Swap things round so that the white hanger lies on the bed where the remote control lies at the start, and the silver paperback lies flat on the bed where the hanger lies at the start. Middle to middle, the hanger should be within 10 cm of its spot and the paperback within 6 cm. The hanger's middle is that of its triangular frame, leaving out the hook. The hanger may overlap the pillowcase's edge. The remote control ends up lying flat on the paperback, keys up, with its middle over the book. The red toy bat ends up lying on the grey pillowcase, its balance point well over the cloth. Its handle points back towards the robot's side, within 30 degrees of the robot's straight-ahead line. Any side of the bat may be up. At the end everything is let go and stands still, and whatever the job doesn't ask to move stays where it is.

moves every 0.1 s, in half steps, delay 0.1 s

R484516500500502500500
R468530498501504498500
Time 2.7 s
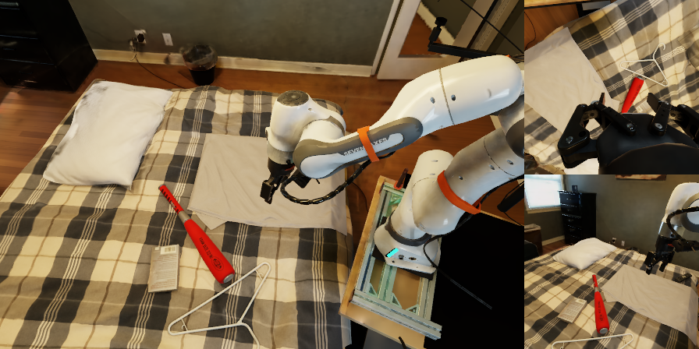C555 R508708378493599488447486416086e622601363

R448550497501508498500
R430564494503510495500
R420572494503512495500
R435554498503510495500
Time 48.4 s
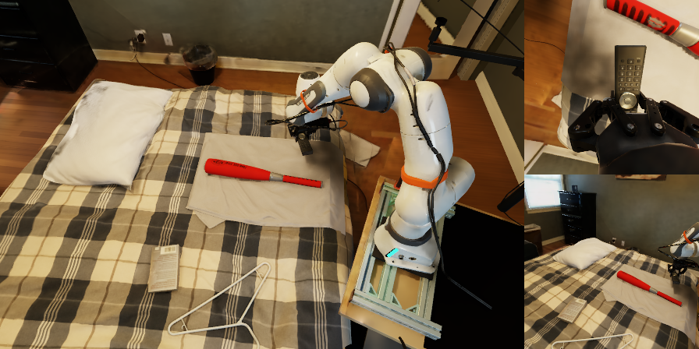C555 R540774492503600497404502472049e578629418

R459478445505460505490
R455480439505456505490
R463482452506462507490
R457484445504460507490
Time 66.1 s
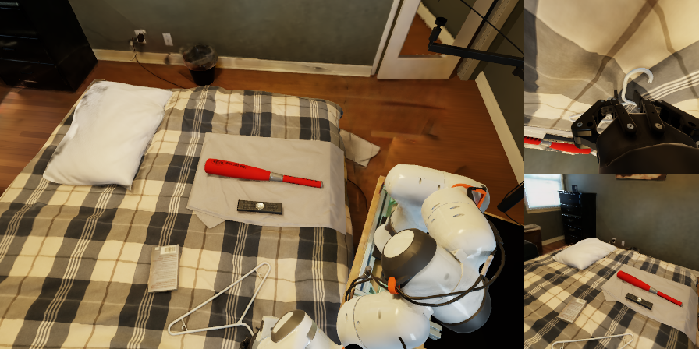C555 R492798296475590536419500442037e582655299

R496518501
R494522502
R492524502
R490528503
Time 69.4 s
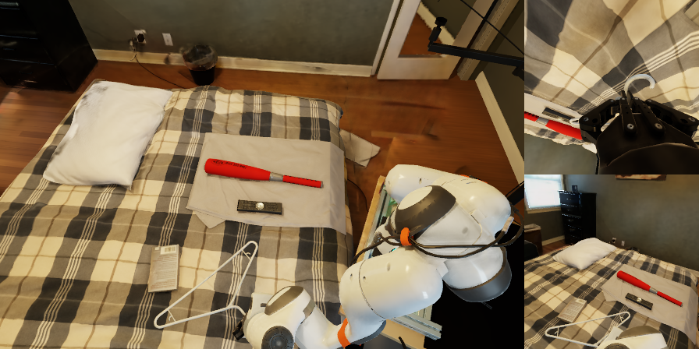C555 R485773307477592532427505432008e582635311

R435498544495468495492
R428498548495464495492
R436496541495470497492
R431492545495470497492
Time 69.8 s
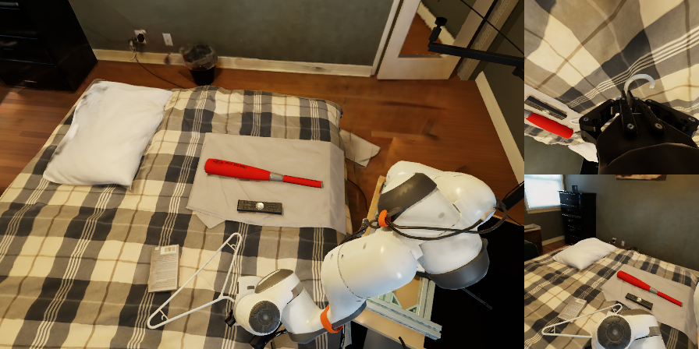C555 R477774315476593527437506422008e574634317

R427490546495468497492
R420492550495464495492
R430492539495470497492
R425492545496470499492
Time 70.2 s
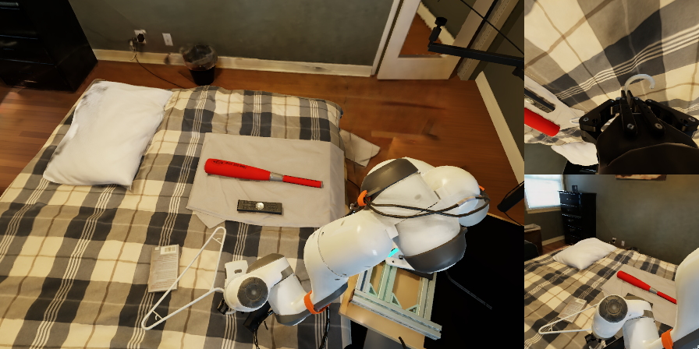C555 R469773323475595521448506415008e567633325

R421494546496468499492
R414496551498464499492
R427498544498472499492
R424498549498470501492
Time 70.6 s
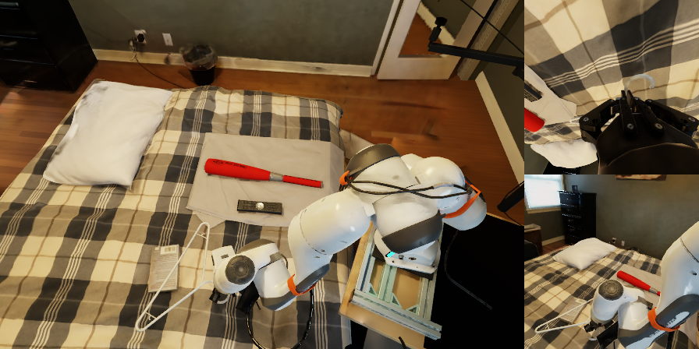C555 R461773331475595516460505408008e560633334

R423500551498468501492
R416502557498464501492
R428504548498472501492
R423508553499472502492
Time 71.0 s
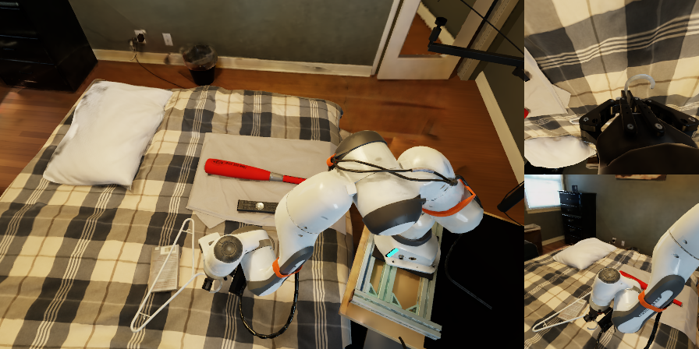C555 R454772337474596511472504404008e555634342

R420512556499470502492
R414518560498466501492
R425522553501472502492
R424526557500472500492
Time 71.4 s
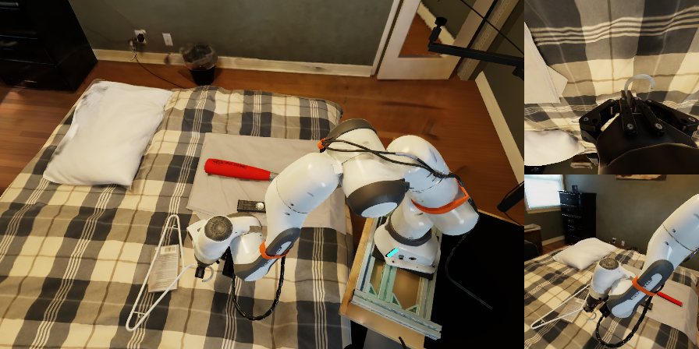C555 R445770345472596505485501401008e550635352

R429528552500474500492
R432528547500474500492
R436526548500478500492
R443528544502480499492
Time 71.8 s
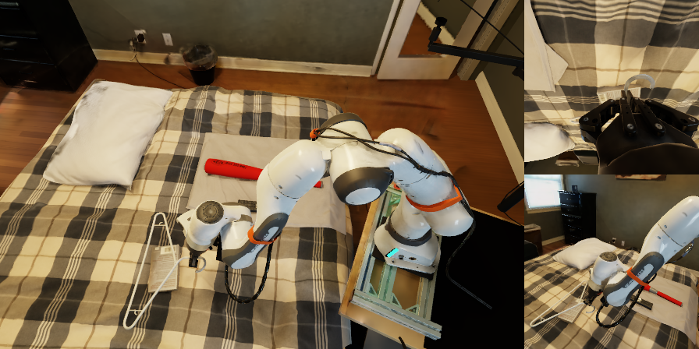C555 R436769352471596500499500400008e546639361

R458528530501486498492
R463528524501488498492
R468528521501490498492
R469526523502490499492
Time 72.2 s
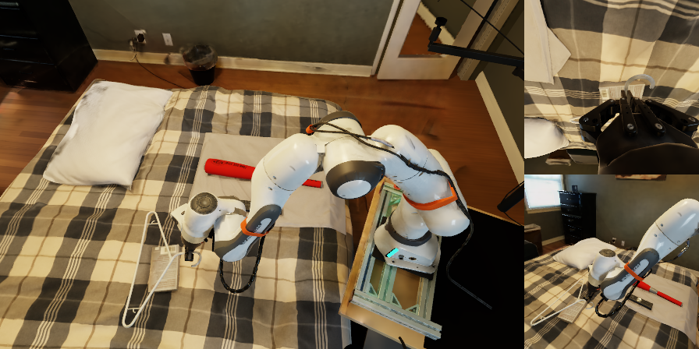C555 R432770355471596498505500400008e544641366

R470526527502492499492
R470528528502492499492
R470528528501492498492
R472528528501492498492
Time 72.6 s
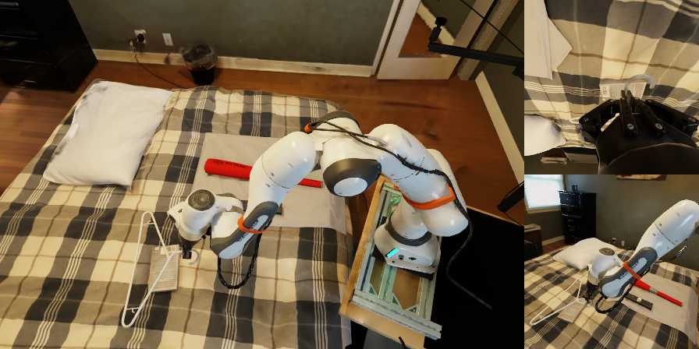C555 R430769357470595497508499400008e544643367

R477528523
R480528520
R485528514
R487528514
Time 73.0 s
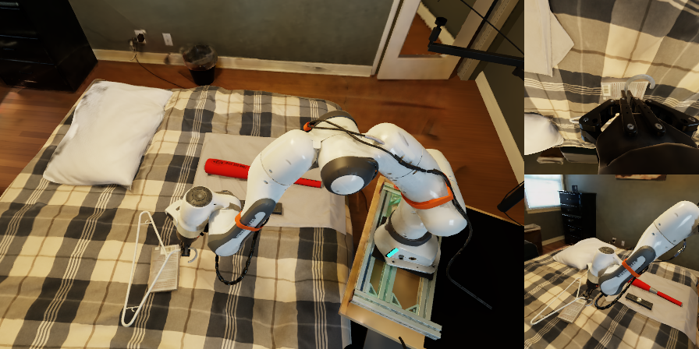C555 R429770358470595496511499401008e543644369

R487528514
R488526516
R489524513
R490518509
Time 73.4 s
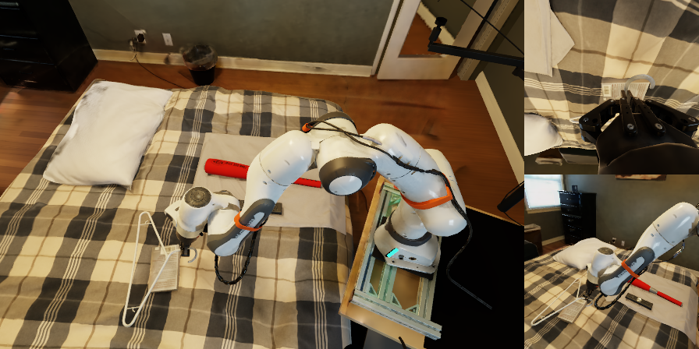C555 R428771359471596497511500401008e542645370

R493510504
hold
R499496496
R503494497
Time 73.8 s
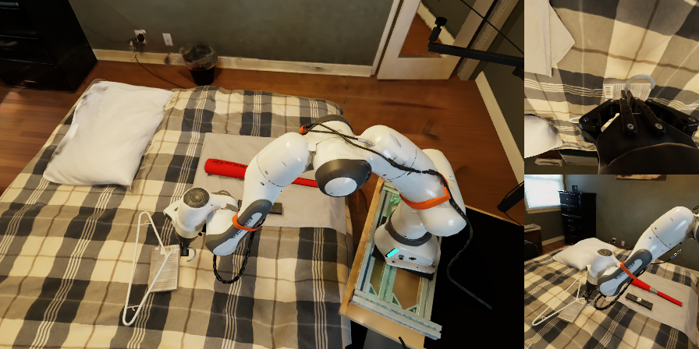C555 R426774360471596497512500401008e541648370

R506494498
R506496500
R506496500
R506496500
R506496500
R506496500
R506496500
R506496500
R506496500
R506496500
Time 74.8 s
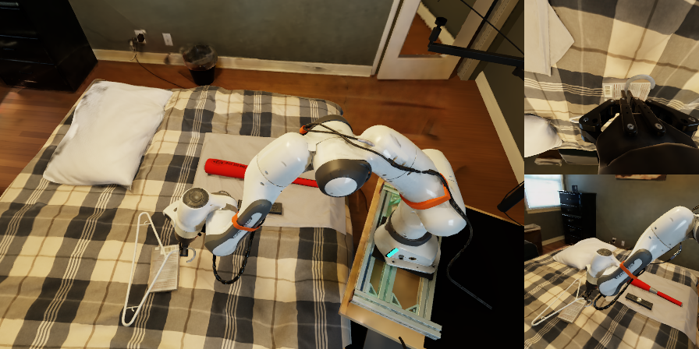C555 R426773360471596496512500401008e541648370

R504498501
R504498501
hold
hold
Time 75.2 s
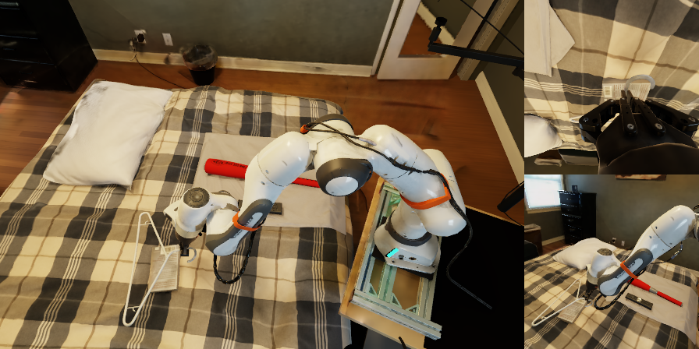C555 R427773360472596496512500401008e541647370

hold
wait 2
R496510501500502494492
R494520500501500487492
R487542499502500477492
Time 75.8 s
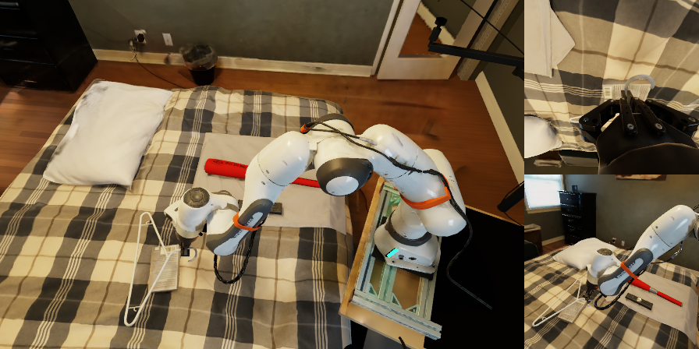C555 R429774360474597497512500401008e541648370

R476560496504498470492
R469576492502498477492
R462588489500498485492
R465576493
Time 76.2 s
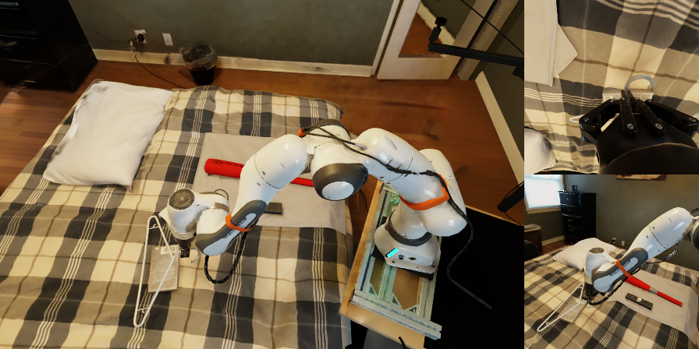C555 R430779360488599499512500401008e539653370

R468556496
R479534497
R487520499
R498516501499498498492
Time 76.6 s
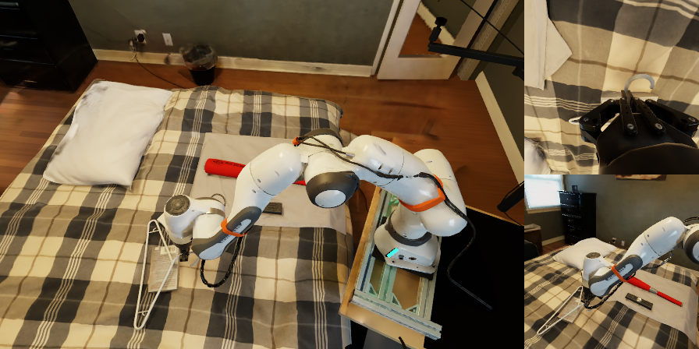C555 R428784360489599499511500401008e537659369

R506514500
R513514501501498496492
R521514503
R532514502500500494492
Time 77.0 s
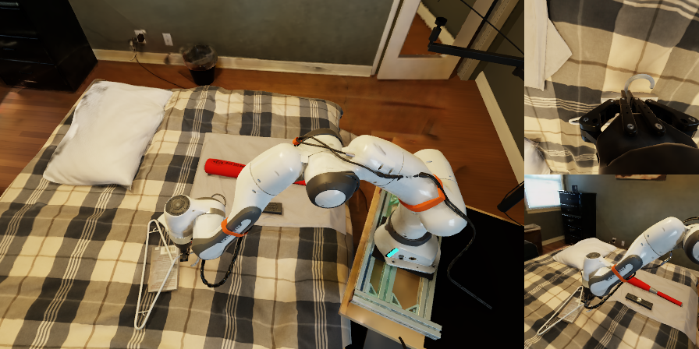C555 R429784360490599499511500401008e537659369

R537510501502500491492
R544506495502504491492
R550504487502506491492
R560502478500512492492
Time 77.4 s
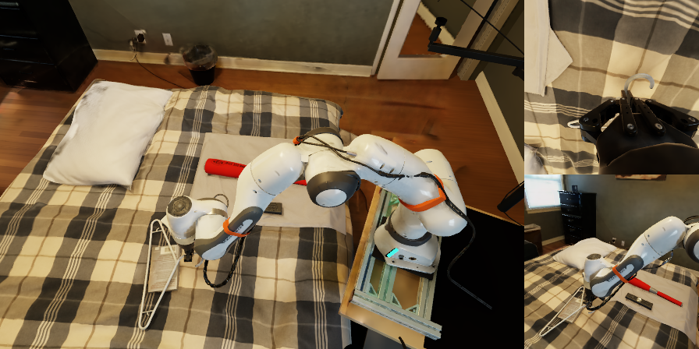C555 R434786360493600500511500401008e538657369

R567500472500516494492
R571500465498518494492
R571500463499520496492
R567500457499522498492
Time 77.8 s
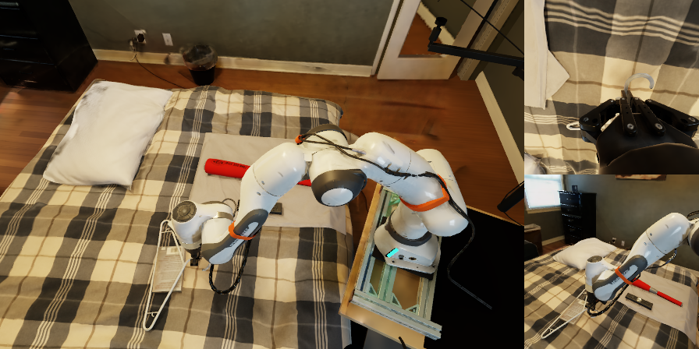C555 R441786356497600501504501400008e539653367

R564500454498522499492
R562500451498524499492
R559500447498524499492
R556498446498526501492
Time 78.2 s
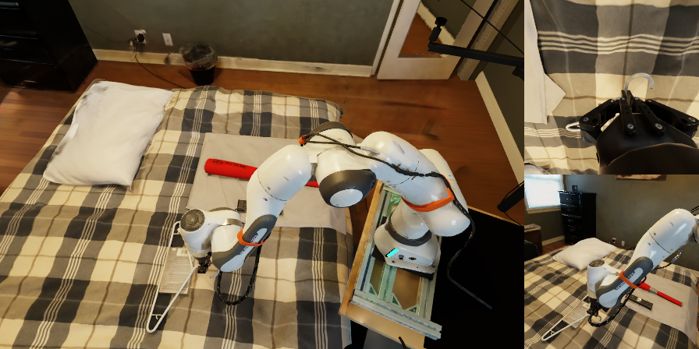C555 R450786350500600501494501400008e542647363

R553498443496526501492
R551500441496528501492
R548500440496528501492
R544500439496528501492
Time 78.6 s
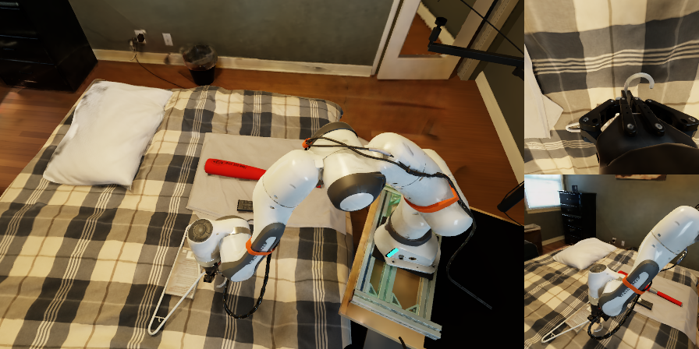C555 R459786342501600501480502402008e544643358

R541498437496528501492
R541498437496528499492
R539498436496528499492
R539500436496528499492
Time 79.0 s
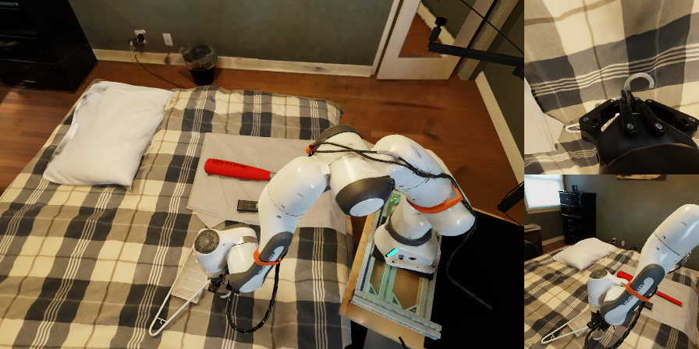C555 R465786333503600501467502406008e547641353

R537500435496528501492
R537500435496528501492
R537500435496528501492
R536500433496528499492
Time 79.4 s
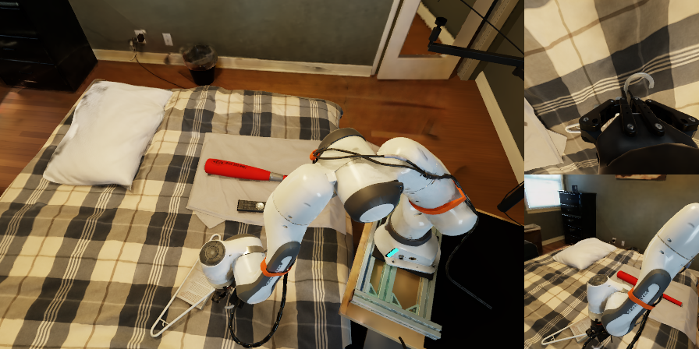C555 R471786325504600500455502411008e549639349

R536500433496528499492
R537500435494528500492
R537500435494526500492
R537500437494524502492
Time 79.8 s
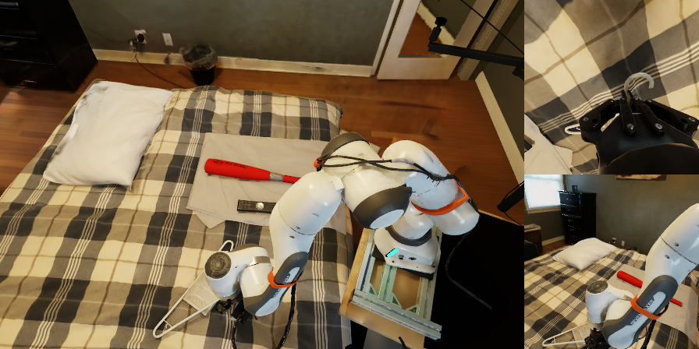C555 R476786317506600499445502417008e551638345

R537500435494524502492
R535500435494522502492
R532500440494520500492
R524498448494516502492
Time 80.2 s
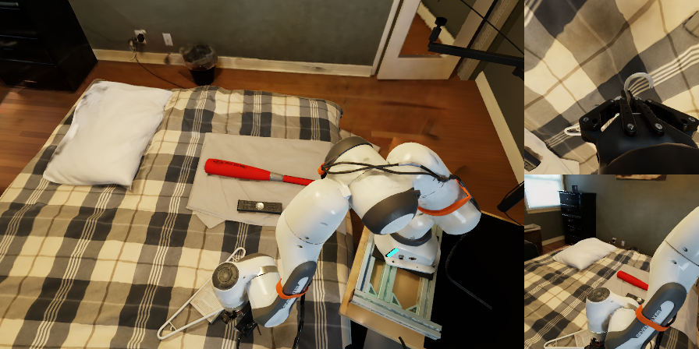C555 R483786308507600497435502424008e553636341

R519498456494514502492
R515498461494512502492
R511500464494510502492
R510500466494508502492
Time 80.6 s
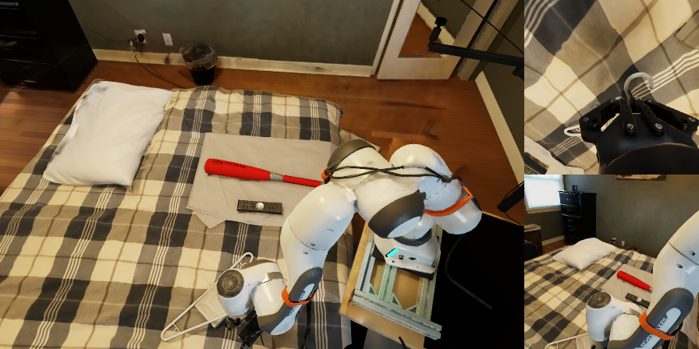C555 R486786304507600496432502427008e554636339

R504500470494506502492
R506500469494506502492
R506500467494506502492
R508500467494506502492
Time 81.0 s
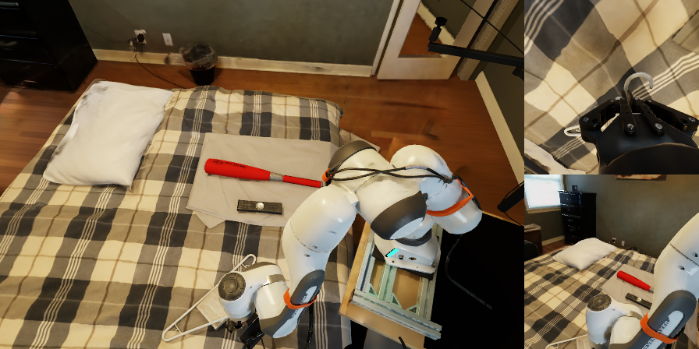C555 R487786302508600496430503428008e555636338

R506500469494506502492
R504500474494504502492
R500498477495504503492
R499498480495504503492
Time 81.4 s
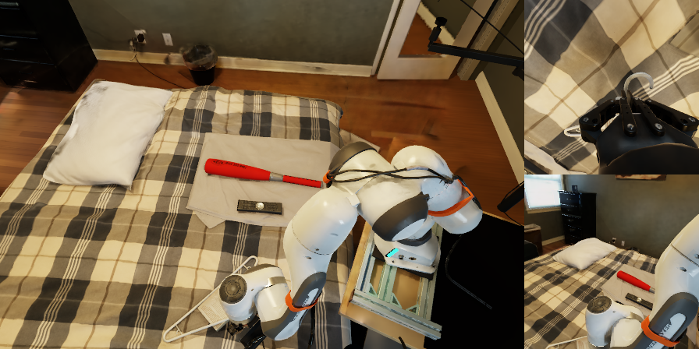C555 R488786301508600496430503429008e555636338

R499498480495504503492
R499500480494502502492
R497500482
R499500488
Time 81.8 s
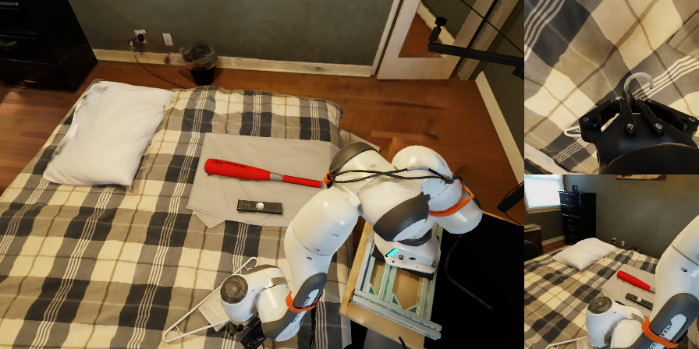C555 R488786299507600495428501430008e556636337

R498500492
R497500497
hold
hold
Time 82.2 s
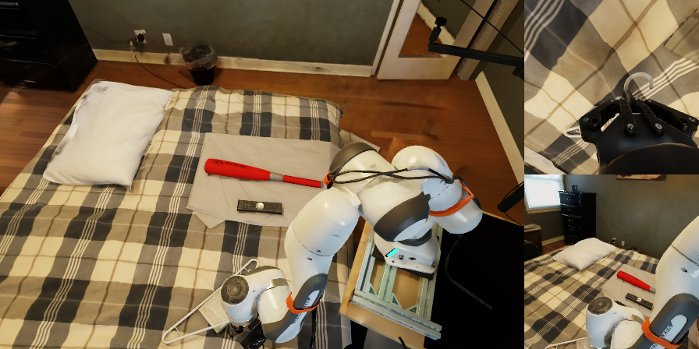C555 R488785298507600494428500430008e556635337

hold
R497480503
R493458506
R491414513
R494376524
R514366562503502497492
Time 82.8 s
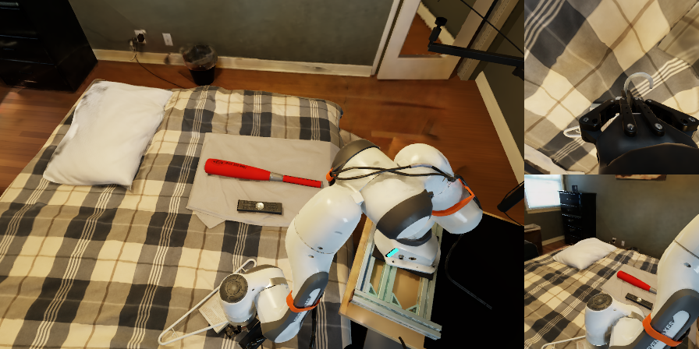C555 R486780297505600492429499430008e558633339

R534370599
R552412619508502498492
R562448624508502498492
R564478620508502498492
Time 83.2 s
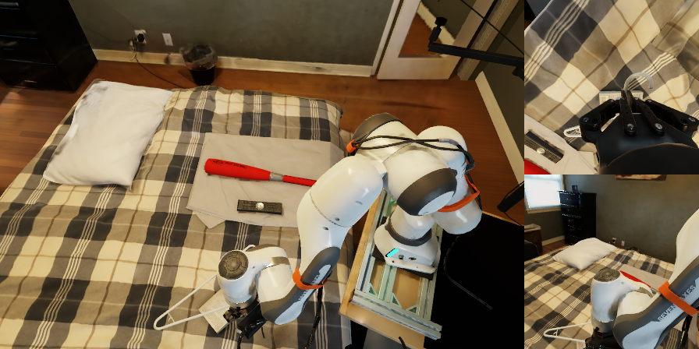C555 R487764307505600492427498431008e565622345

R549492591506500498492
R541496586507500502492
R537494587505500503492
R538492596505502505492
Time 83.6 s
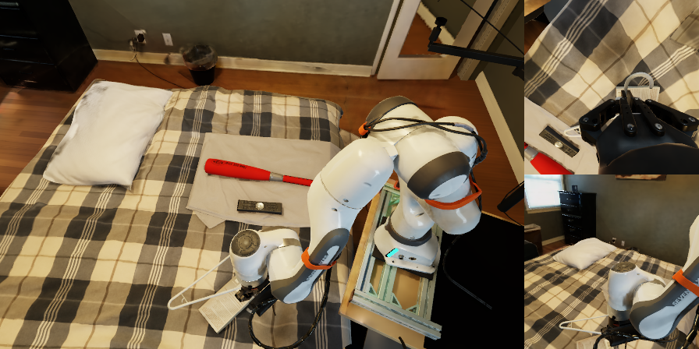C555 R495763320506600494426500432008e571616351

R530490581505500505492
R531488585505500505492
R533488586505500505492
R538488596505500505492
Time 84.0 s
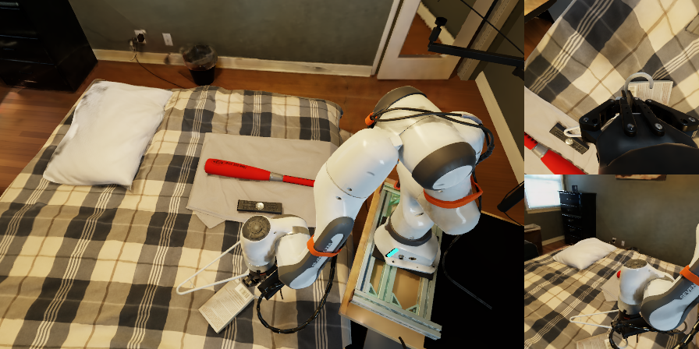C555 R501763332505600495425500433008e574613355

R530488581505500503492
R530486583505500503492
R531486585505500505492
R533486595505500505492
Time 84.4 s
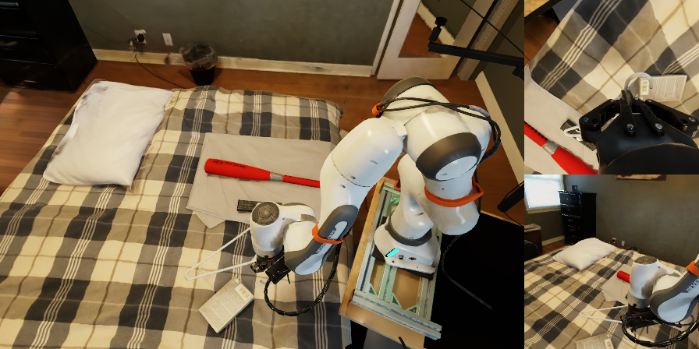C555 R506763343505600496424501435008e577610358

R527488580505500505492
R530486581505500503492
R530486583505500505492
R533486593505500505492
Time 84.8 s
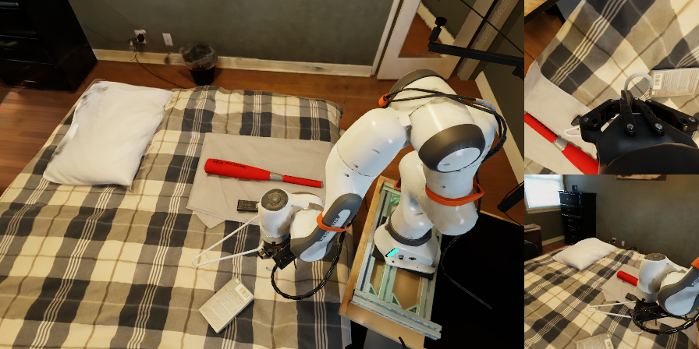C555 R511763354504600497423501436008e580609362

R527486578505500505492
R528486582
R528486584
R533486593505500505492
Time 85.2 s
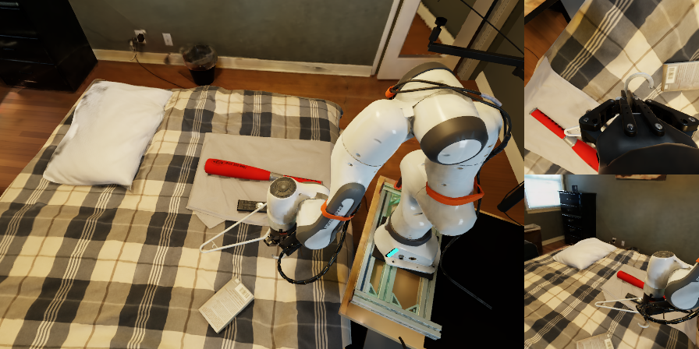C555 R516763365503600498423502436008e583607365

R525486578505500505492
R527486578505500505492
R527484580
R530484591
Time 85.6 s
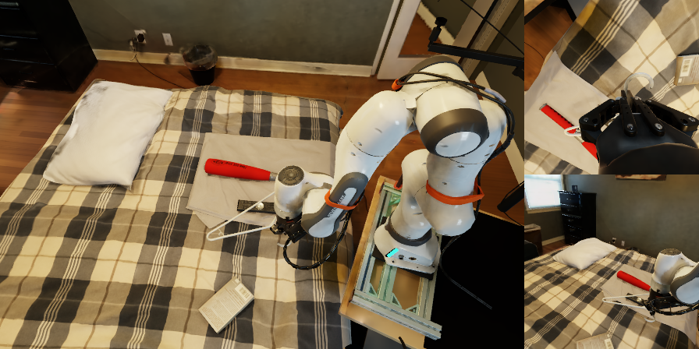C555 R521764376503600500422502437008e586606369

R524484576503500503492
R525484580
R526486582503500505492
R530486591503500505492
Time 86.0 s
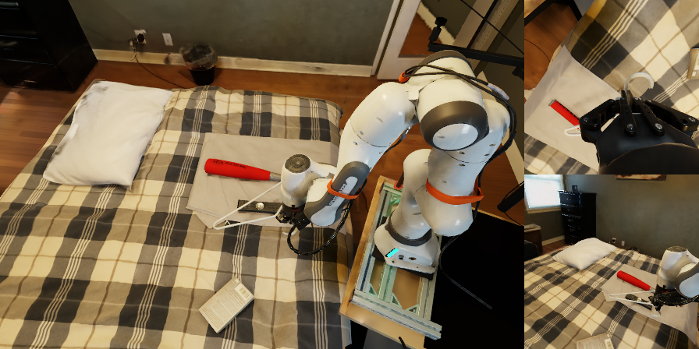C555 R525763387503600500421502438008e588605372

R525486578503500505492
R525486580503500505492
R526486582505500505492
R530486591505500505492
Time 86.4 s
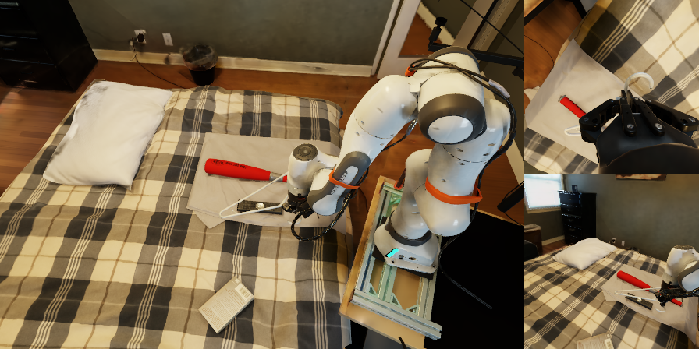C555 R530763396502600501421502439008e590605375

R524486576503500505492
R525486580503500505492
R526486584503500505492
R529486594503500505492
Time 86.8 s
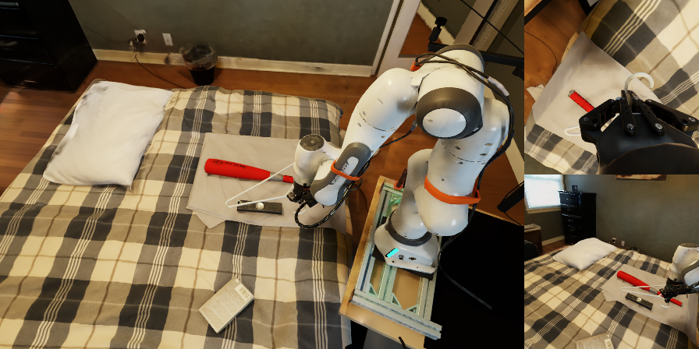C555 R534763407501600502420502440008e591605377

R523486579
R523488581503502505492
R524488585503502505492
R529488594503502505492
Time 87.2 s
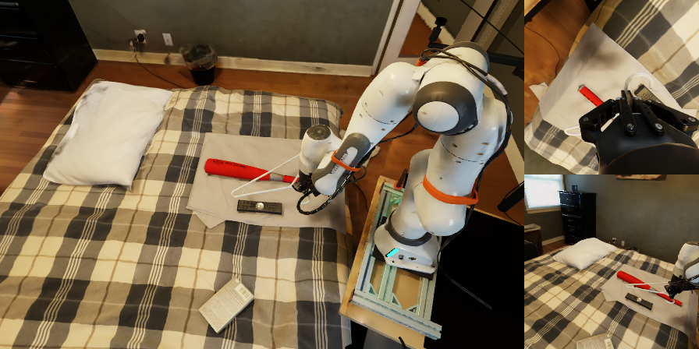C555 R540763419500600503419501441008e592605380

R523490581
R523492587505502503492
R522492593505502503492
R525494605505502503492
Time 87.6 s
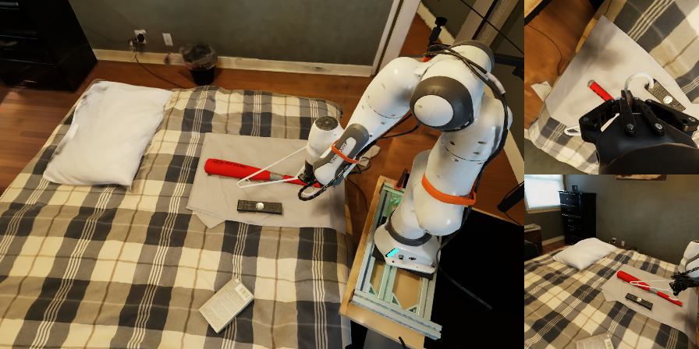C555 R545762427498600503419501442008e594605382

R520496592
R521498596506502500492
R523500597506502500492
R527500609506502500492
